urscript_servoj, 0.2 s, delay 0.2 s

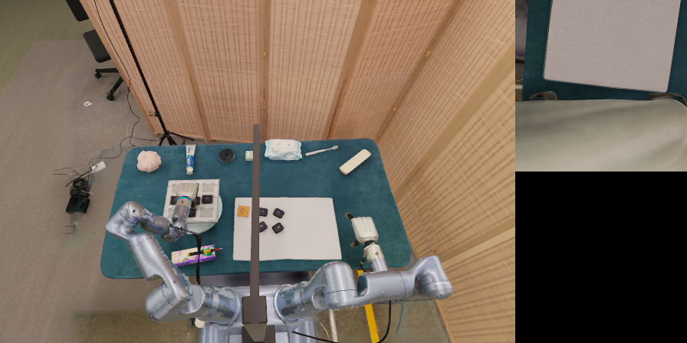R joints 5 -65 -1 -98 -85 78 -15, 287 -392 142, 23 38 -90, 95 9 29, 103, tips -24 69 138, -34 157 144, -32 80 87, -47 77 77, -62 78 66. L joints -60 -69 -1 -101 12 58 41, 460 266 126, 1 -16 -99, 100 -4 2, 40, tips 0 89 122, 17 126 143, 24 77 98, 36 78 78, 52 78 69. Camera -129 -8 1287, 53 -1 -85, -3 -100 -1
servoj([0.0919, -1.1356, -0.0171, -1.7067, -1.4773, 1.3569, -0.2582]) # right
rq_move(0) # right
set_thumb([-0.024, 0.069, 0.138]) # right
set_index([-0.034, 0.157, 0.144]) # right
set_middle([-0.032, 0.080, 0.087]) # right
set_ring([-0.047, 0.077, 0.077]) # right
set_little([-0.062, 0.078, 0.066]) # right
servoj([-1.0559, -1.2066, -0.0126, -1.7680, 0.2062, 1.0073, 0.7081]) # left
rq_move(150) # left
set_thumb([0.000, 0.089, 0.122]) # left
set_index([0.017, 0.126, 0.143]) # left
set_middle([0.024, 0.077, 0.098]) # left
set_ring([0.036, 0.078, 0.078]) # left
set_little([0.052, 0.078, 0.069]) # left

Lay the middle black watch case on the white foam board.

servoj([-1.1752, -1.3238, -0.0679, -1.8962, 0.0206, 1.2694, 0.7870]) # left
rq_move(196) # left
set_thumb([0.000, 0.089, 0.123]) # left
